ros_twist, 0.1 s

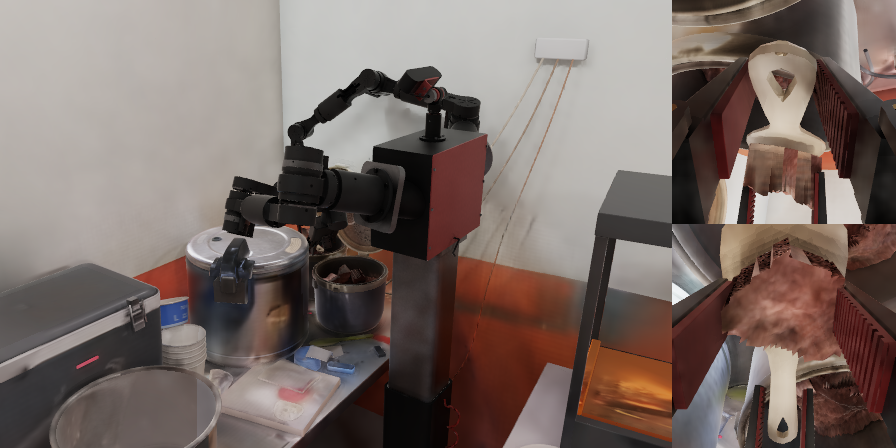R 526 -223 268, -15 3 -99, -55 -83 6, 49. L 435 -167 234, 51 -44 -73, 55 83 -12, 32. Camera -763 1386 1045, 55 -76 -34, -81 -59 0

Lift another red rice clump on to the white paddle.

right_twist: {linear: {x: 0.000, y: 0.000, z: 0.000}, angular: {x: 0.00, y: 0.00, z: 0.00}}
right_gripper: {position: 0.049}
left_twist: {linear: {x: 0.005, y: -0.008, z: 0.002}, angular: {x: 0.00, y: 0.00, z: 0.00}}
left_gripper: {position: 0.000}
